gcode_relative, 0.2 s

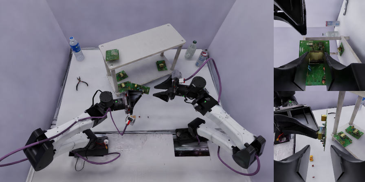R 166 -75 293, 28 96 -3, 96 -28 -1, 39. L 169 4 257, 11 -99 -8, -4 8 -100, 27. Camera -204 70 941, 50 -7 -86, -10 -99 1

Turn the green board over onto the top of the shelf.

T1 G91 G1 X0.0 Y0.0 Z0.0 A0.1 B-0.1 C-0.1 S39.7
T2 G91 G1 X0.5 Y0.1 Z0.1 A0.0 B0.0 C0.0 S11.8
